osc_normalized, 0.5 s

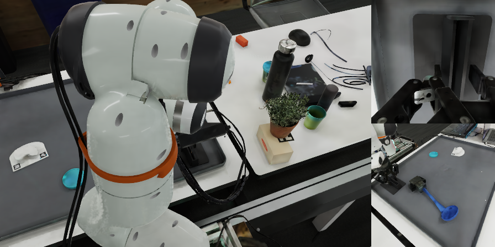R 346 -217 28, 0 0 -100, 0 100 0, 43. Camera -207 -11 869, 60 -22 -77, -34 -94 0

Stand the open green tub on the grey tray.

[0.003, -0.094, 0.379, 0.000, -0.004, -0.008, -1.00]
